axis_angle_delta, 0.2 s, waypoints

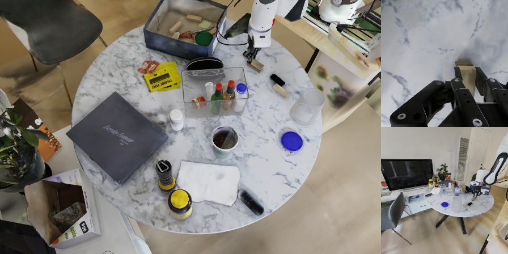R 411 -107 35, -1 0 -100, -100 -9 1, 24. Camera 1200 360 1094, -30 -33 -89, -74 67 0

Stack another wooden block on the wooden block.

position: 0.3 -0.1 0.1; rotation: -0.17 -0.02 0.98 0.9; gripper: 0.0
